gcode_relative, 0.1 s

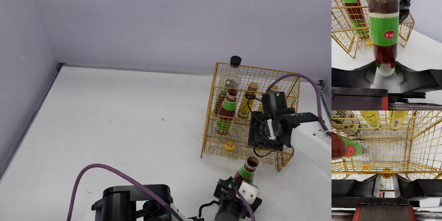R 356 -244 95, 55 -6 -83, -9 -100 1, 33. L 235 -185 50, 91 -41 -1, -41 -91 -1, 53. Camera -107 -1 777, 64 7 -77, 10 -100 0

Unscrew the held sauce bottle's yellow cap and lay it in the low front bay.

T1 G91 G1 X0.2 Y0.1 Z-2.8 A0.0 B0.0 C0.0 S0.0
T2 G91 G1 X0.0 Y0.0 Z0.0 A0.0 B0.0 C0.0 S12.9
